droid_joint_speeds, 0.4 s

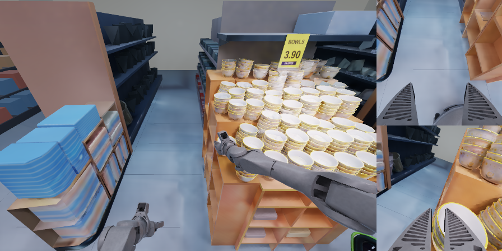R joints -5 -32 -70 -66 52 -12 -24, 815 -165 110, 89 8 -45, 23 -93 29, 30. L joints 68 -1 0 -102 0 54 0, 437 220 -130, 49 -1 -87, 0 -100 2, 119. Base. Camera 56 23 723, 84 0 -55, 1 -100 0

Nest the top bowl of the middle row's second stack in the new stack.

[0.00, -0.01, -0.01, -0.02, 0.00, 0.00, -0.02, 0.74, 0.00, 0.00, 0.00, 0.00, 0.00, 0.00, 0.00, 0.01, 0.000, 0.000, 0.000]
